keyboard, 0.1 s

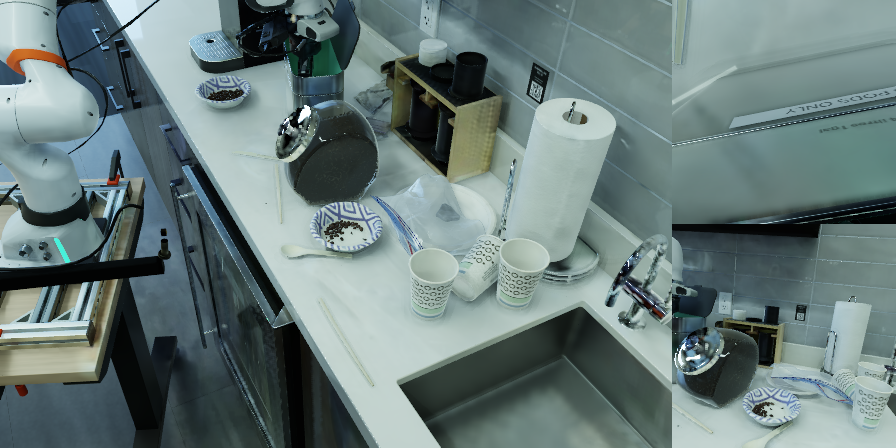R -70 814 1444, 0 100 0, 4 0 100, 50. Camera 921, 0 65 76, 100 0 0

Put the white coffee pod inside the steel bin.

> f3 x40
